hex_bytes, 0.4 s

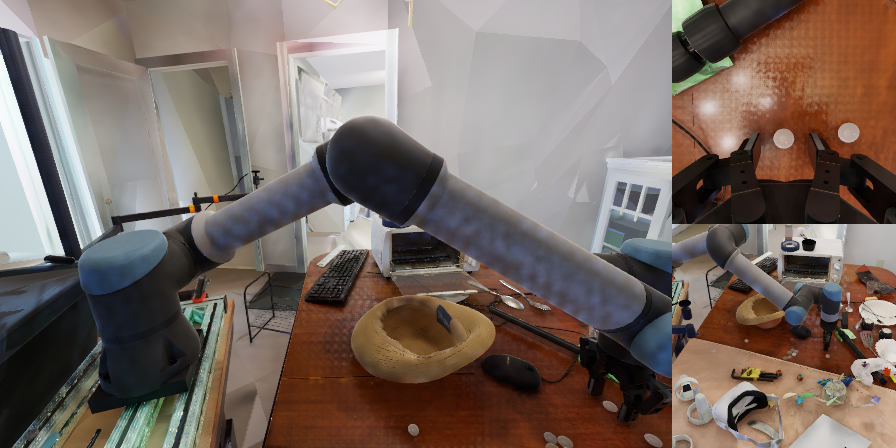R 484 470 390, -1 100 0, 9 0 -100, 44. Camera 492, -1 27 96, 100 5 0

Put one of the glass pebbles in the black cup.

7FB8008048008008007B9
